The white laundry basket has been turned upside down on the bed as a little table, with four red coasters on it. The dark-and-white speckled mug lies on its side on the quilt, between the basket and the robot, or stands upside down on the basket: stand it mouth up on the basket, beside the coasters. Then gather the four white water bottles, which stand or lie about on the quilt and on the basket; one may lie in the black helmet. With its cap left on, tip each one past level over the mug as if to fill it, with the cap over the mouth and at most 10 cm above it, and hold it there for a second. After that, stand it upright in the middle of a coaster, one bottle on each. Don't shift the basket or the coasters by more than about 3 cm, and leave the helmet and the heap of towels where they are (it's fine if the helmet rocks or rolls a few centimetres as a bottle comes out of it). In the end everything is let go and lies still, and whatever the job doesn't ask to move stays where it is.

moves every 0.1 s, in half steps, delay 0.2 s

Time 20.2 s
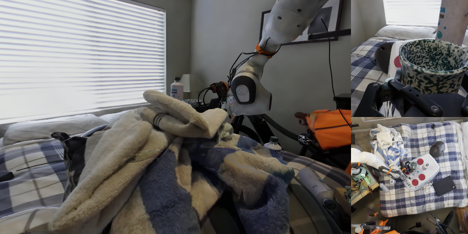C514 R523545468419521555557503582089e607443361

R605432429483484483500
R573416461478484480500
R545406492476486478500
R504402537481490482500
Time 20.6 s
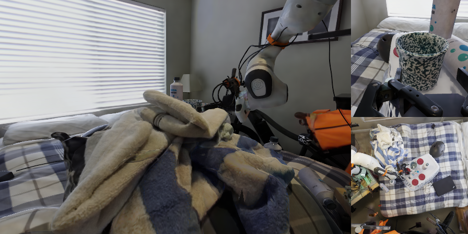C514 R537540463419532549553503585089e614436356

R474402577485492483500
R451420605492498487500
R438442620494502491500
R437476615496504495500
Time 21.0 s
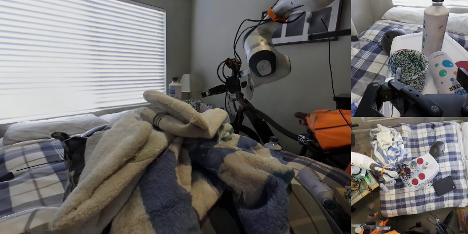C514 R537523471420541543549504587089e617433354

R437500605496504495500
R450514582
R463514564
R478508543
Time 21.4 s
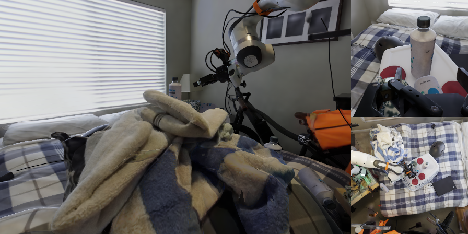C514 R529518485421543544551504586089e612438359

R489502526
R497498515
R500498510
R501498506
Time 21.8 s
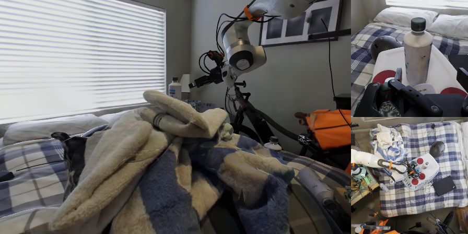C514 R526520490422543545551504586089e609443362

R501500506
R501500503
hold
hold
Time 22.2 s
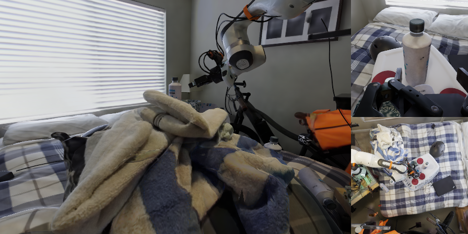C514 R526519490422544544551504586089e609443363

hold
hold
hold
hold
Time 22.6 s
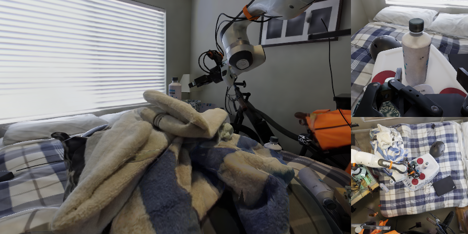C514 R526519491422544544551504586089e608444363

R492504504
R485508507
R455520512502500497500
R426532515503500492500
R400546525503500492500
R384556534503500492500
R392556544
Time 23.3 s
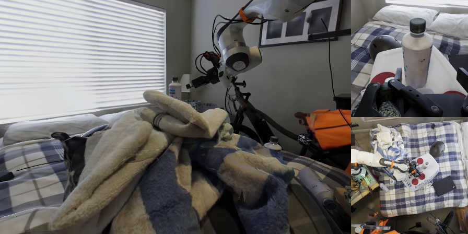C514 R520522492423546544551503586089e604448365

R406554552
R430542549
R446528543
R463514533
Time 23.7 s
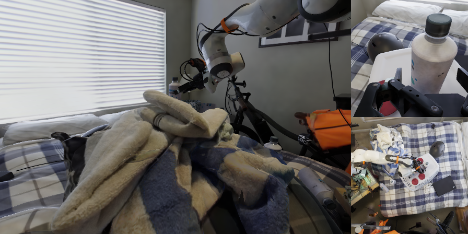C514 R506531496424548543550502586089e597459369

R476504525
R486496517
R493494514
R498494510
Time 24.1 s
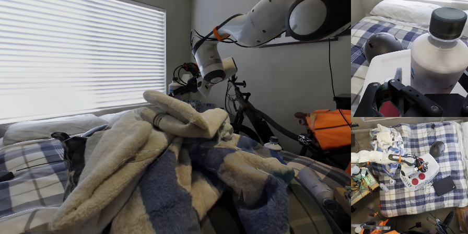C514 R501533499424547544551501586089e594466372

R499494509
R498496506502500501460
R498498506502500501460
R499498504500500500460
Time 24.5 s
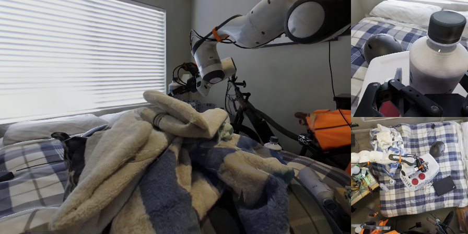C514 R501533500424547544551501586086e594467372

R498500503500500500460
R499500502500500500460
R499500502500500500460
R499496497500500500460
